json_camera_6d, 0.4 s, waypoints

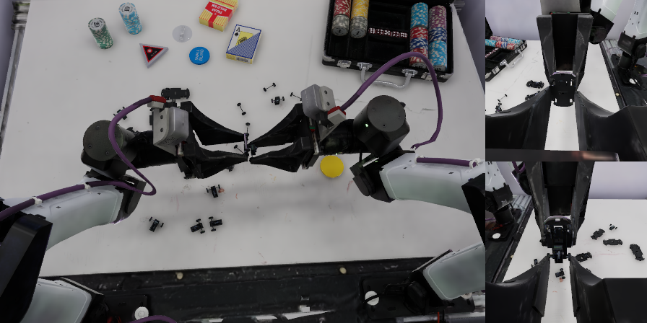R 25 -18 672, -99 6 -10, -9 -92 38, 28. L -6 -25 651, 99 -12 -9, 8 92 -37, 28. Camera 803, 0 -37 -93
{"right": {"position": [0.025, -0.018, 0.672], "rotation": [0.072, -0.382, -0.921, -0.094, -0.922, 0.375], "gripper": 0.028}, "left": {"position": [-0.006, -0.025, 0.651], "rotation": [-0.124, -0.360, -0.924, 0.083, 0.925, -0.372], "gripper": 0.028}}

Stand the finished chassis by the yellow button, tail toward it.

{"right": {"position": [0.011, -0.018, 0.674], "rotation": [0.072, -0.379, -0.922, -0.082, -0.924, 0.373], "gripper": 0.000}, "left": {"position": [-0.006, -0.025, 0.651], "rotation": [-0.123, -0.356, -0.926, 0.082, 0.927, -0.367], "gripper": 0.000}}
